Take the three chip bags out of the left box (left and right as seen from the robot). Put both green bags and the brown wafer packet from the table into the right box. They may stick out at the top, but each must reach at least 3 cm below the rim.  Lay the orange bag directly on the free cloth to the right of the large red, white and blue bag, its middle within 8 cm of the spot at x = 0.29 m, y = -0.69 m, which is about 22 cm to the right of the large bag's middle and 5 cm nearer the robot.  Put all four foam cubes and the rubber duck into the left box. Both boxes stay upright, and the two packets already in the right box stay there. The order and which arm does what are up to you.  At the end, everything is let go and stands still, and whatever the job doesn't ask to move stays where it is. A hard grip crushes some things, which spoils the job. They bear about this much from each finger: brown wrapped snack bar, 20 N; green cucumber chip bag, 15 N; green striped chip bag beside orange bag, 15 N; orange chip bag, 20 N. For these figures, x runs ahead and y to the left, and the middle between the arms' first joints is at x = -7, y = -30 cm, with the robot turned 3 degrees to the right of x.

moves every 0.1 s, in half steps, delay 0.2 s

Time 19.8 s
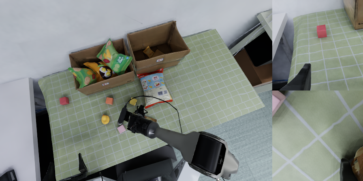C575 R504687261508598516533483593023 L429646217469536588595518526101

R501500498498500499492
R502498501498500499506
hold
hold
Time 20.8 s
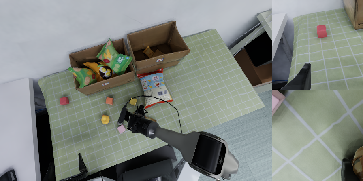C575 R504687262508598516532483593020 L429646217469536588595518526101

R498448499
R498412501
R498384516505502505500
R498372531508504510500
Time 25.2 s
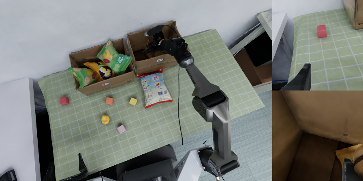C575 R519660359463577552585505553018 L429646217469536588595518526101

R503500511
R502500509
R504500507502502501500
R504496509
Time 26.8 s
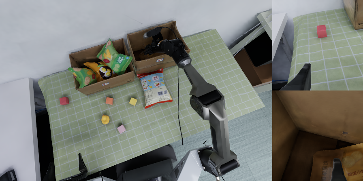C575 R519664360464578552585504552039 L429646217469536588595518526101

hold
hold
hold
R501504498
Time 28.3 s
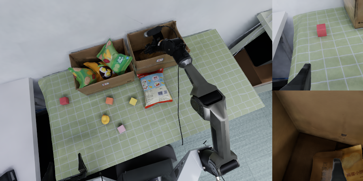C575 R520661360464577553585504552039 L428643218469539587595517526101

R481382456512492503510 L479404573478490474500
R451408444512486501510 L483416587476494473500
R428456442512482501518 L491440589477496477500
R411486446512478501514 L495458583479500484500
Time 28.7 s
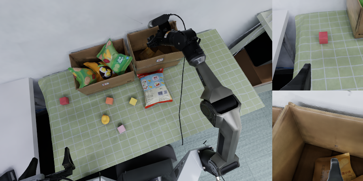C575 R521638356461572558584502554046 L425624227470552580595509529101

R409502453513478499508 L500470579481500487500
R440504470509486498500 L501484552488500491500
R440502470508486500513 L505488553488500491500
R432498466512484501513 L506494564486500492500
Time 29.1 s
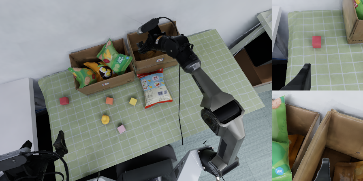C575 R508635348455569557578499562062 L424616241476564573596504528101

R423500463515482500507 L506486578484500490500
R440498470510486501500 L504494557487500493500
R436498469510484501513 L506502555487500493500
R432502466511484499513 L512504563487500493500
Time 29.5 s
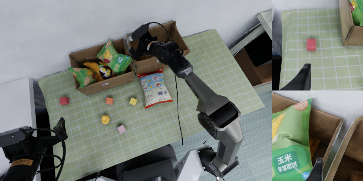C575 R498636343451566557573496568074 L424615252479570568596502528101

R423506463513482499507 L515506578486500492500
R440512470509486498500 L510506556489498493500
R438518469509486498514 L511512554489498495500
R431520465509484498513 L515518562487498495500
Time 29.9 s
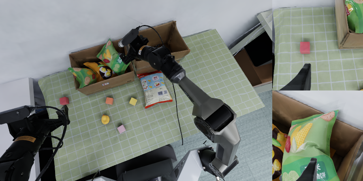C575 R488634338446562557568492573087 L426615263482575563596500527101

R423520463511482497507 L519520575485498494500
R441518472509486498500 L513516551489498495500
R463510482506490500500 L516522550488498497500
R483502493504496499500 L520528557488498497500
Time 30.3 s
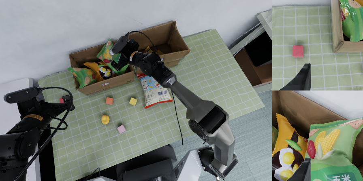C575 R477637333442560555561489578099 L428618274484580558596499528101

R495502503 L525536569486498496500
R496504501 L527544569485498496500
R494504500 L528548565485498496500
R494506498 L528546559486498496500
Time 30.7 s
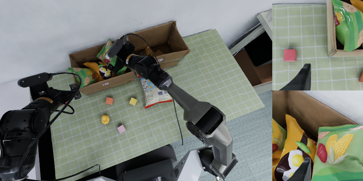C575 R475637331440559554559487580099 L431623284485584553596499528101

R496504499 L520532541490498497500
L519528530492498500500
L516524525492498500500
L516524525494498500500
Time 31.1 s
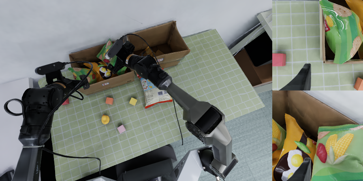C575 R474637331441559554559486580099 L435631293487587547596500529101

L515522521494498500500
L512518516
L511514513496498499500
L510512511
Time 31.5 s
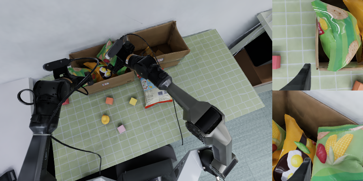C575 R474637332441559555559486579099 L437635298486589544596501529101

L508512510496498499500
L510512511
L510510509496498501500
L507506504
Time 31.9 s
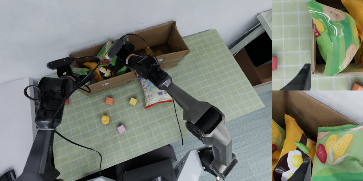C575 R474637332441559555559486579099 L438637300486590542596501529101

L506502502
hold
hold
hold
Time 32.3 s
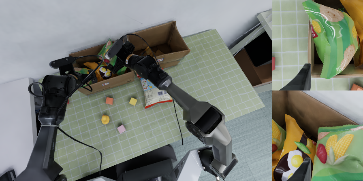C575 R474637331440559555559486579099 L439638301486590541595501530101

hold
hold
hold
hold
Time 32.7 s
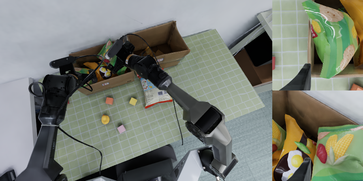C575 R474637331440559555559486579099 L440638301486590541595501530101

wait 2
R483518518504496499500
R464536534509492496500
R453548546514488495500
R464566534506490491500
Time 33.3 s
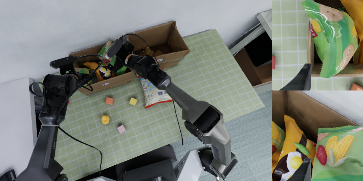C575 R473639333440558555559485580099 L440638301486590541595502530101

R478576519499494489500
R490560508494496492500
R495546503495498495500
R500536500
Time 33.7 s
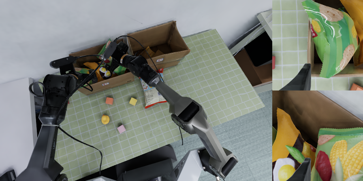C575 R467651339440559554554481582099 L440638301486590541595502530101

R502518501
R500508500
R500498500502500501495
R500496500501500502495
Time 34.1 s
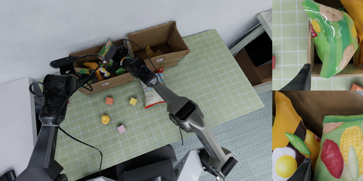C575 R467657339441561553554481582099 L440638301486590541595502530101

R500496500499500502494
R501496498500498500494
R501496498500498500494
R501496498500500500494
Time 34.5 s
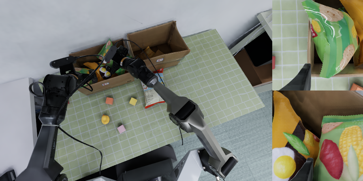C575 R467658339441560554554480582094 L440638301486590541595502530101

R501498498498500499494
R501498498498500501494
R502498501500500500494
R500498500500500500495
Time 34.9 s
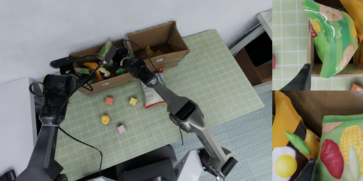C575 R467658339441560553553480582089 L440638301486590541595502530101

R500500500500500500495
R500500500500500500507
R494484498501500502500
R488466497503500503500
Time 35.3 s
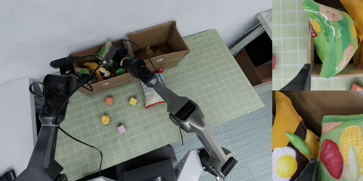C575 R467657339440560553553480582088 L440638301486590541595502530101

R486440496510500509500
R485418496515500514500
R491396496517500515500
R497378495515500514500
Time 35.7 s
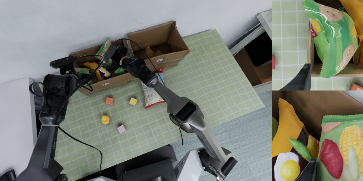C575 R466653338439559553553481582088 L440638301486590541595502530101

R507370487513500512500
R513370481512502511500
R517372474509502506500
R521380468
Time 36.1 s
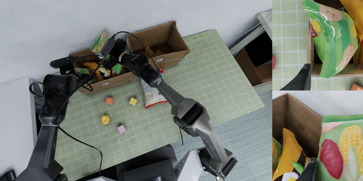C575 R466635337436551557555479581088 L440638301486590541595502530101

R514424477
R507456489
R502482499
R499492502
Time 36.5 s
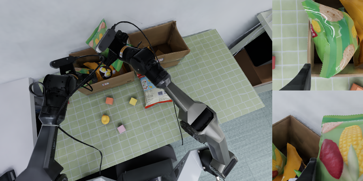C575 R468619332435549558555478580088 L440638301486590541595502530101

R499494502
R499492502
R499494502
R499492502
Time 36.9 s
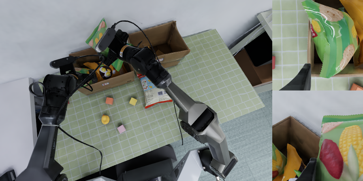C575 R468618332435549558555478580088 L440638301486590541595502530101

R498494501
R498494501
R498494501
R499496502
hold
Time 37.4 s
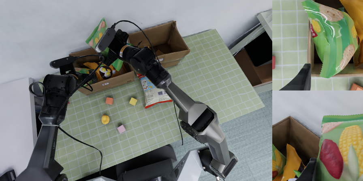C575 R468618332435549558556478580088 L440638301486590541595502530101

hold
hold
hold
R523502508507494487500 L497524512498484499500
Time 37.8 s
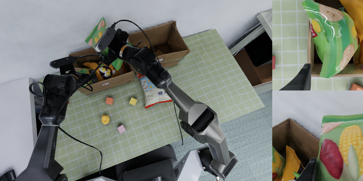C575 R468617332435548559556477580088 L440638301486590541595502530101

R544502514517488475500 L494546521496470501500
R559502518520482464500 L494566530491458502500
R572504523517482459500 L494574530491456504500
R575506522519484458500 L495562519491468502500
R574502519521484460500 L495550511492482500500
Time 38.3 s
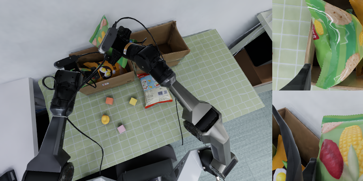C575 R474617334437551559547464581088 L439646305479591536590503544101

R570500516521482458500 L497540505494492500500
R572506519518482455500 L497536505494496498500
R574510517517484453500 L497538505494498498500
R575506520517484453500 L496540507494498498500
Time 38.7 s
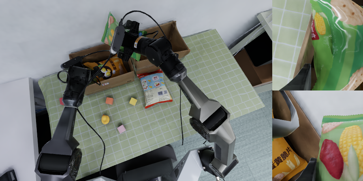C575 R485616338443557559529446579088 L439655307475592529584506553101

R575504520517484451500 L498536508
R575502520517484451500 L497536510
R573508521517484451500 L499526512501498498500
R573516521515486450500 L500520515502500499500
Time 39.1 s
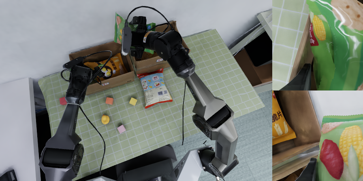C575 R496615341452563561506433574088 L438659309474593527584508553101

R575516522515486452500 L501510511502500492500
R575514522515486452500 L504502509504502485500
R577510522515486452500 L502496507503504480495
R577510520515486450500 L503492505502504476495
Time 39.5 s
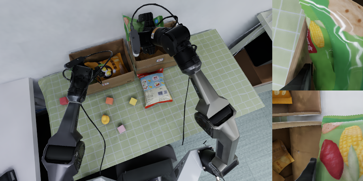C575 R507615345463567564482427566088 L438661310475593527584507553101

R578510518513486450500 L503486503505504474494
R578510518513486450500 L505482503505504474494
R568510516509488457500 L501482502505504481494
R557510513503490464500 L499484502504504485494
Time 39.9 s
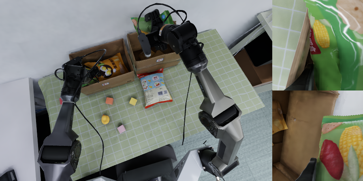C575 R518615349474568568458429556088 L438661310486595527585498552094

R547510510502490469500 L498486499504502491494
R543512509499492471500 L496488499503502495494
R544526514497492472500 L496488499503500497494
R545532516495492472500 L496488501505500497494
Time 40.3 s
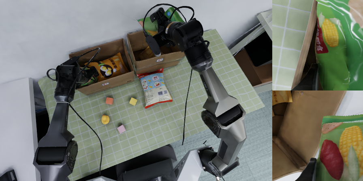C575 R526615351482569570442435549088 L438660310493596528586492551085

R545542516495492472500 L496488499505500497494
R545546516494492469500 L498490499505500497494
R536568520490494475500 L498486501505500497494
R529586524489496479500 L499484504505500497494
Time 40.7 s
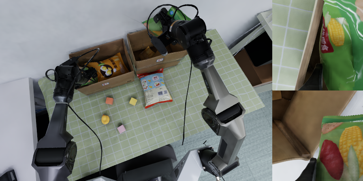C575 R531617353487570570431443545088 L437660309493596528586492551076

R526602526486498482500 L499480504505500497494
R520584520489498487500 L499480504505500497494
R516586519485500488500 L499476504505500497494
R513590520482500489500 L499470504507500498495
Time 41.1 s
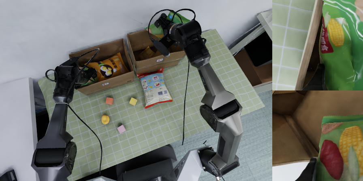C575 R535627357493574567425452545088 L437660309493596528586492551072

R511572513484500492500 L499472502505500497507
R513562505487500495500 L499470502505500497500
R512550503490502497500 L499470502505500497500
R508540502494502498500 L499468502507500498500
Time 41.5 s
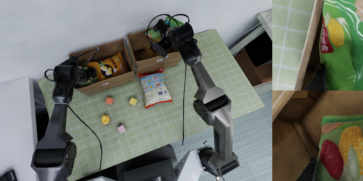C575 R536637360496577563422458546088 L437659309493596528586491551071

R508532502 L499466502507500498500
R506528500494502498514 L501466502507500498500
R508518500 L501466502507500498500
R508514500 L501466502511500499500
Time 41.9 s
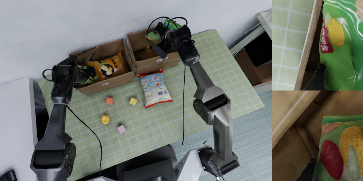C575 R536642360496578562422459547090 L437657309493595529586491551071

R509518498496502499494 L501464504515500500500
R509524496494502498500 L499460504513500499500
R511524497494502498500 L497458505510500501500
R509514498 L497456505510500501500
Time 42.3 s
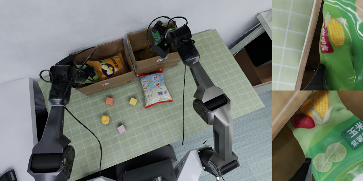C575 R536642361495578562422458546096 L437653309493594532586489550071

R507508498 L497452503515500500500
R502504499498500499506 L496430501516500502500
R501500498500500500506 L496410499518500503500
L496426501516500502500
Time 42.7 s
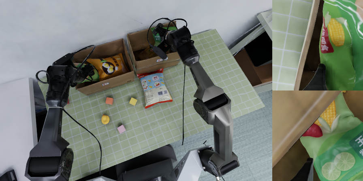C575 R537645360497579561422460548095 L437649309493593535586488550071

L497420497515500504500
L495412495515500504500
L497422495514500504500
L501412496520500503500
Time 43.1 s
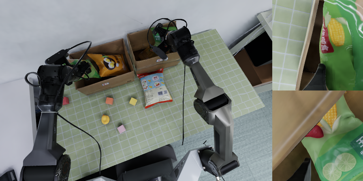C575 R537645360497580561422460548099 L436639309491591541586486549071

L503410497522500504500
L503414497522500504500
L504422499520500501500
L503430503518500501500
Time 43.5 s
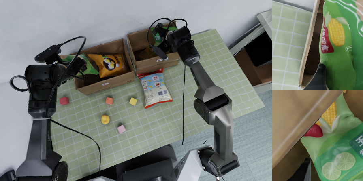C575 R537644360496579561422460548099 L436627308489587548586484548071

L501440502516500502500
L501448502514500502500
L502454501512500501500
L502460499512500501500
